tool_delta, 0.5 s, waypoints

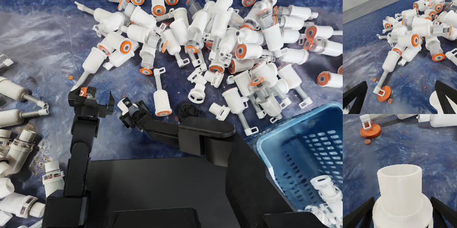R -153 862 251, -53 66 53, 73 4 68, 80. L -246 669 263, -4 39 92, 96 29 -8, 99. Camera 955, 5 96 26, 100 -5 0

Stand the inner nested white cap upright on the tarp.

R501502512499504495498
